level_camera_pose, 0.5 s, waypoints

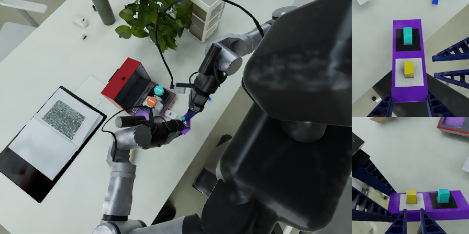R 42 756 209, -45 72 -53, 7 61 79, 18. L 33 769 161, 60 74 29, 59 -66 47, 40. Camera 918, 0 96 27, 100 0 0
R511689302455572447507561579018 L508692290560574529559434547040

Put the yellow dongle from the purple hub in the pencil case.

R508694298456572446506562578015 L508692290560574529559434546000
